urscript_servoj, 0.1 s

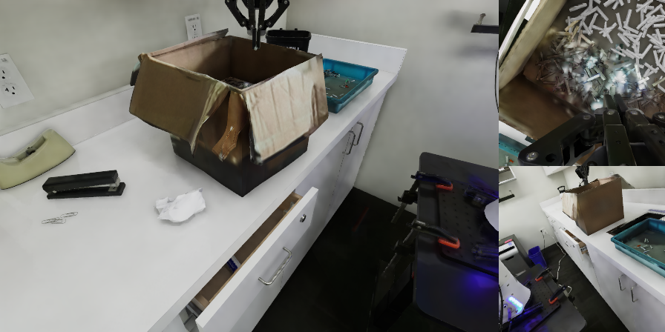R joints 21 19 -16 -82 6 101 71, 655 86 287, 1 3 -100, 93 36 1, 5. Camera 398 623 439, 35 -68 -64, -89 -45 -1
servoj([0.3591, 0.3265, -0.2842, -1.4312, 0.1019, 1.7616, 1.2460])
rq_move(241)

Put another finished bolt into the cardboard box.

servoj([0.3699, 0.3532, -0.2900, -1.3993, 0.0835, 1.7426, 1.2925])
rq_move(255)
